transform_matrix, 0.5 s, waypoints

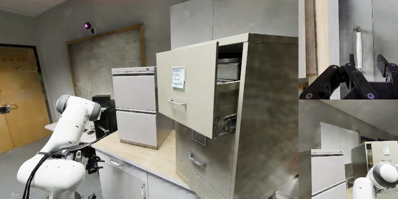R 414 286 -33, 83 -37 -41, -43 4 -90, 44. Camera -179 -588 690, 80 55 -23, 55 -83 -5
matrix: -0.353 -0.425 0.833 0.414 -0.926 0.036 -0.375 0.286 0.130 -0.904 -0.407 -0.033; gripper: 0.044

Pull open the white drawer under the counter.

matrix: -0.324 -0.379 0.867 0.418 -0.936 -0.001 -0.351 0.304 0.133 -0.925 -0.355 -0.046
